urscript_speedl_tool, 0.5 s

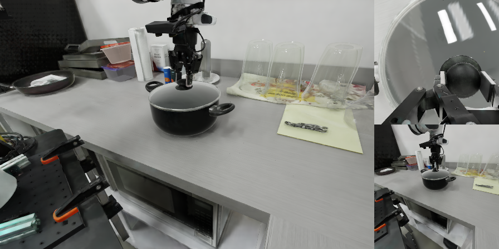R -24 209 590, -10 99 -11, -68 1 73, 45. Camera 359, -3 54 84, 100 6 0

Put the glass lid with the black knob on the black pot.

speedl(in_tool([0.001, 0.000, 0.000, -0.01, 0.01, -0.01]), a=5)
rq_move(57)
